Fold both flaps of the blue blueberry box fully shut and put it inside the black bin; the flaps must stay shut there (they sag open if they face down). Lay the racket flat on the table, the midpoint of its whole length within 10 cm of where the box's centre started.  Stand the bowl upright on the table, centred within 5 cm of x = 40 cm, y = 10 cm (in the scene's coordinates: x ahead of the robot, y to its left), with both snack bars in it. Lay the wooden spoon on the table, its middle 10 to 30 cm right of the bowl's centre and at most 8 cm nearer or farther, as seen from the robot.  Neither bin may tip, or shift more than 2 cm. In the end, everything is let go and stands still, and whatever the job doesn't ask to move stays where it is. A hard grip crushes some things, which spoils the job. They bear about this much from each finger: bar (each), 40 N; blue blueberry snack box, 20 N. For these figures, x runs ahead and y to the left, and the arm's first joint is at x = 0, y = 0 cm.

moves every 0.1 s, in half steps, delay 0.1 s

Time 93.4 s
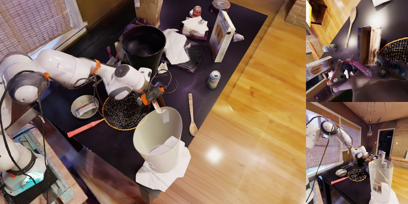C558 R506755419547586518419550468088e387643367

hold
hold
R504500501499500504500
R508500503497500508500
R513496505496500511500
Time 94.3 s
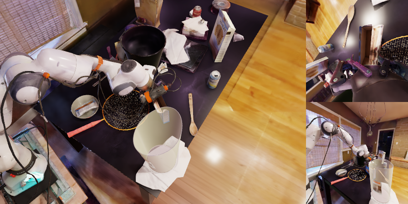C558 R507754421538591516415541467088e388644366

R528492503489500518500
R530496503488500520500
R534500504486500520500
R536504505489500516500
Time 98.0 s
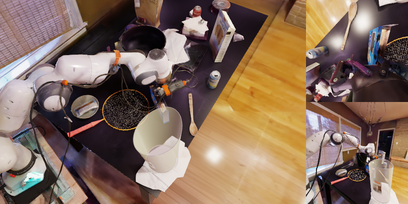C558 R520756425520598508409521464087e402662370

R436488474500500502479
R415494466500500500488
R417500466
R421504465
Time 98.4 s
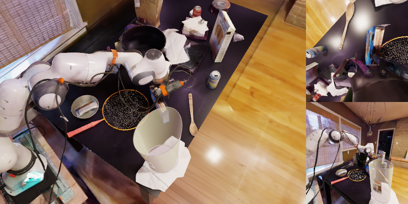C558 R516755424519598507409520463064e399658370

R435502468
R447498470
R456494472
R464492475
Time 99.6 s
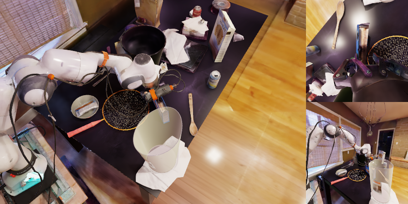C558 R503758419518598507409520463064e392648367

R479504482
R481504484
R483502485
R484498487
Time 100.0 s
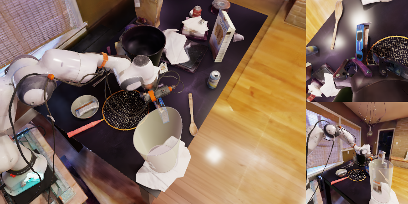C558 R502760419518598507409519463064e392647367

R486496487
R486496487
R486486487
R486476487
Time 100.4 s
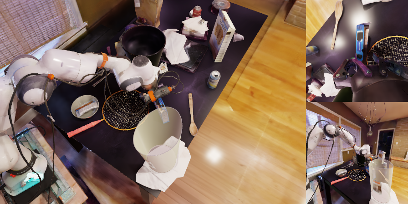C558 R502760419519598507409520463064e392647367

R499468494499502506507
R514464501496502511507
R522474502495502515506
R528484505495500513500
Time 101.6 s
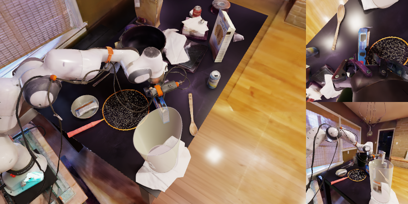C558 R506753419510599503408511463072e396652368

R507510505
R507510505
R505510505
R505508505
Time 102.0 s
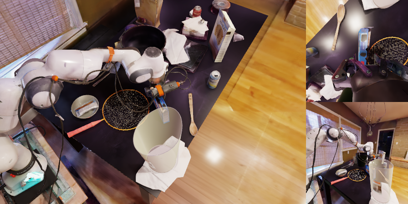C558 R507754419509600502408510463072e397653368

R501506504
R499502504
R497498504
R497496504
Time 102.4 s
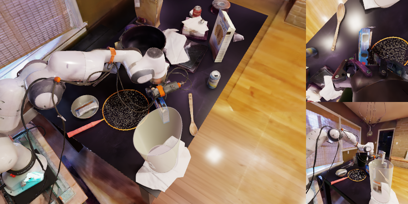C558 R508755420509600503407509463072e398655369

R498498502
hold
hold
hold
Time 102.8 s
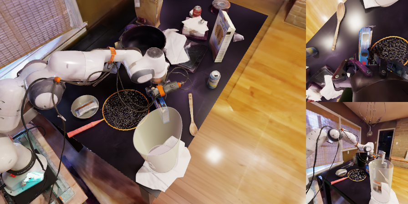C558 R508755420508600503407509463072e398655369

hold
hold
hold
hold
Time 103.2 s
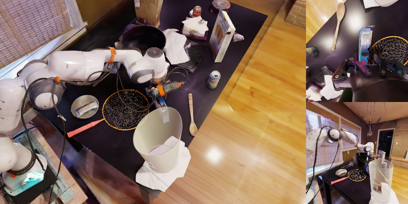C558 R508755420508600503407509463072e398655369

hold
hold
hold
hold
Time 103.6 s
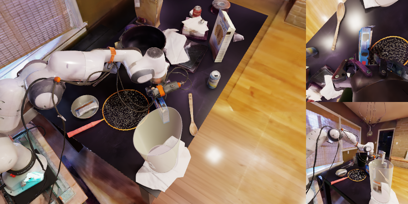C558 R508755420508600503407509463072e398655369

hold
hold
hold
hold
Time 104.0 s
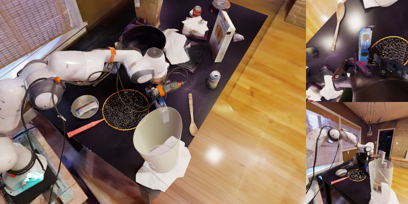C558 R508755420508600503407509463072e398655369

hold
hold
hold
hold
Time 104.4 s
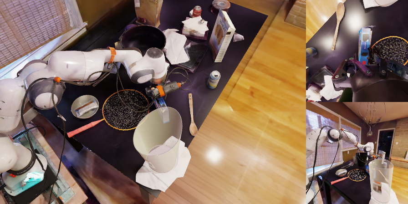C558 R508755420508600503407509463072e398655369

hold
hold
hold
hold
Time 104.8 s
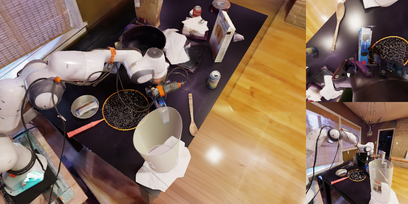C558 R508755420508600503407509463072e398655369

hold
hold
hold
hold
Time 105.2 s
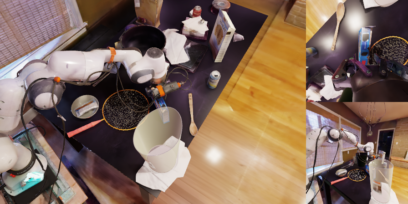C558 R507755420508600503407509463072e398655368

hold
hold
hold
hold
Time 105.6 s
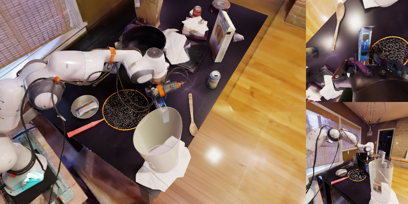C558 R507755420508600503407509463072e398655368

R500512500
R498524500500500502500
R498530500
R502526502
R505528505
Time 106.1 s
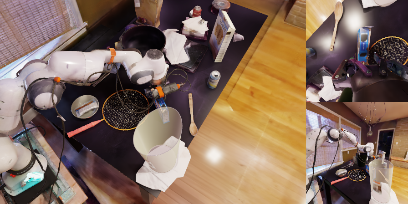C558 R506756419507600503407507463072e398655368

R507528507
R507530507
R507532507
R506532509
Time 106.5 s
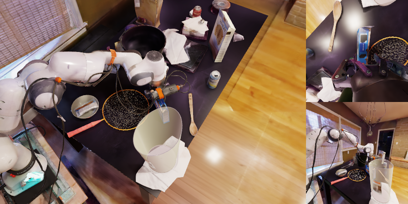C558 R506759419507600503407507463072e398655369

R506530509500500500500
R506524511
R508518512
R510512512500500500468
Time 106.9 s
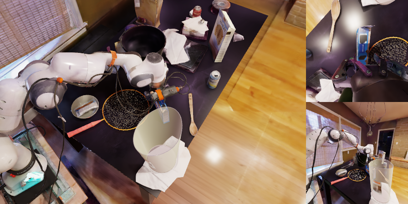C558 R505761418506600502407507463072e398656369

R510510512500500500468
R510510512500500500470
R510510512500500500479
R510510510500500498489
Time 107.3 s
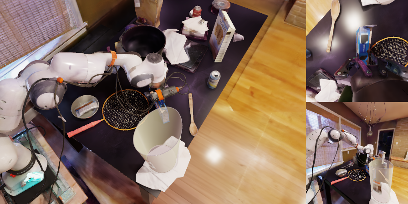C558 R505762419506600502407506463047e398656369

R511508508
R507508505
R506508503
R506506503
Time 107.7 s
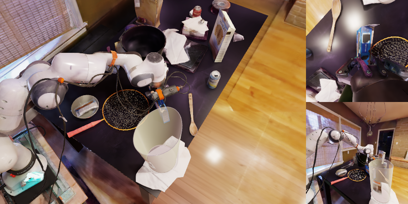C558 R506762419507600502407507463041e399657370

R504506501
R502506500
R500506500
R500506500
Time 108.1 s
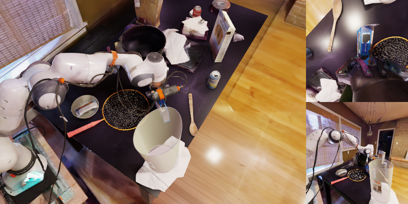C558 R507762420507600502407508463041e399658370

R498506500
R498506500
R496506497
R496506497
R496506497
R496506497
R496506497
R496506497
R496472499
R494438499
R489394506502496498500
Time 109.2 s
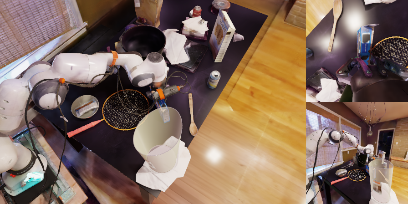C558 R507762420507600503408508463041e399658370

R482356509503494496500
R472328511505488495500
R469362502503490496500
R461364501501486494500
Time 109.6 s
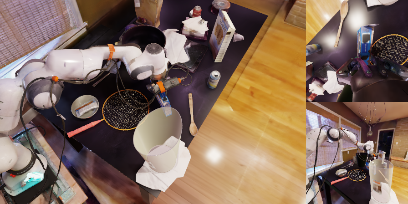C558 R508749424510599506408512462041e397654368

R458368498501484494500
R453356502501482492500
R449344501501480492500
R447336500502480490500
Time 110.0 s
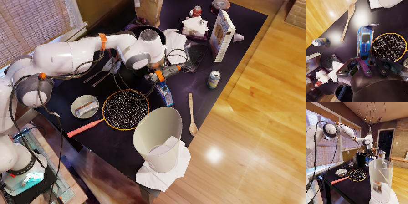C558 R507731428514598511411517458041e392647366

R445334500502480490500
R447336498502480490500
R449340501502480490500
R451342503502480490500
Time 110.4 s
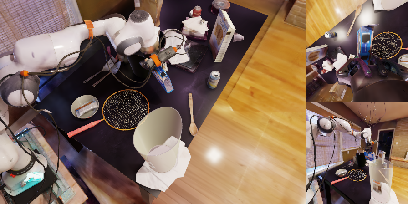C558 R502705433520597517417525451041e385638361

R449352523504478489500
R446362539505478487500
R445398555502478488500
R446430561500480488500
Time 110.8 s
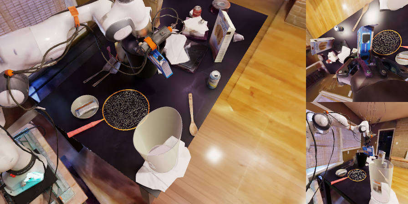C558 R497684440524594524424533445041e381634359

R450456564500482490500
R455478565500486490500
R463490568500488488500
R467498569500488488500
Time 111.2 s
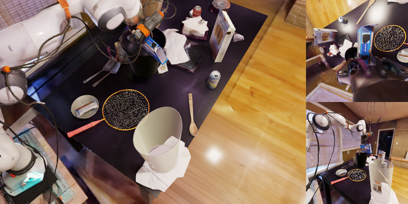C558 R489678452525592529430538440041e378633360

R477500547500492490500
R479506547500494490500
R478506551500496490500
R472508562500494490500
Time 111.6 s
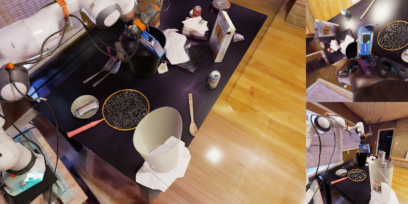C558 R485680463526591532435541437041e377634363

R477504547499496492500
R476504551500496490500
R480502555502496490500
R477502561502496490500
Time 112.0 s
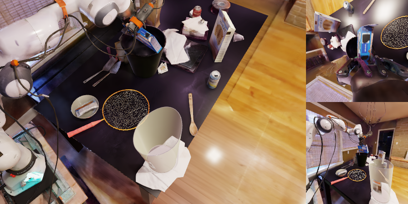C558 R481684473527590535438544435041e377636367

R481500549502496490500
R485498546500498490500
R489494539499498492500
R492492533499498492500
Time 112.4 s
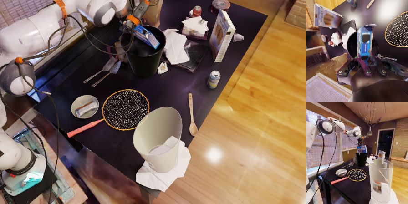C558 R477687482528588537441547434041e377638370

R493490529499498492500
R496488524499500492500
R496488520499500492500
R497486516499500492500
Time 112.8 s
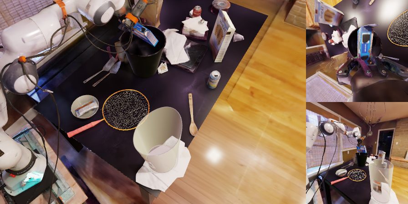C558 R475688487528588539443548433041e377640372

R497486514499500494500
R497486514499500494500
R497486514499500494500
R499484508499500494500
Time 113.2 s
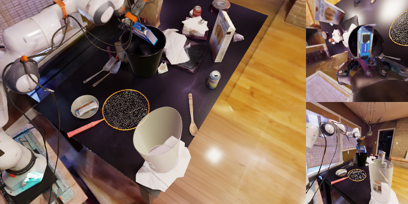C558 R474689490529587539444549433041e377641373

R499484504499502494500
R500482498499502494500
R503482496497502493500
R501482496497502493500
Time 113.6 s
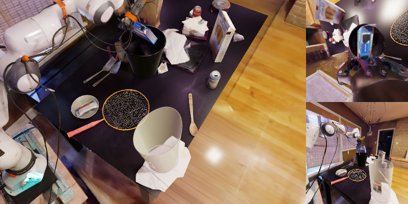C558 R474689492529587540445549433041e377641374

R501482496497502495500
R499484496
R499490494
R499494492
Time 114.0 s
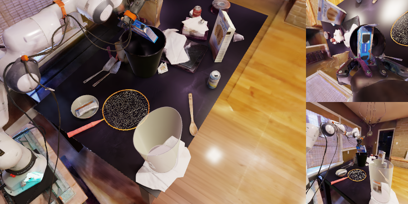C558 R474687492531586540446550433041e377641374

R499498492
R498500491
R497500493
R495500495
